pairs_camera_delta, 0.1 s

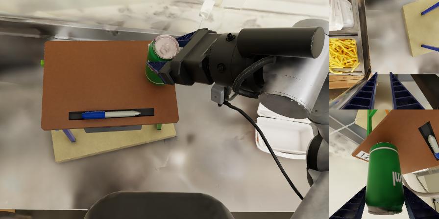R -7 -115 557, -62 -17 77, -61 71 -34, 66. L -451 14 537, -14 15 98, 99 6 14, 27. Camera 878, 14 -32 -94

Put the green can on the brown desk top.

R: position x=-20 y=+3 z=-6 rotation rx=+0.8 ry=-1.0 rz=-1.5 grip=-40 | L: position x=+0 y=+0 z=+0 grip=+1
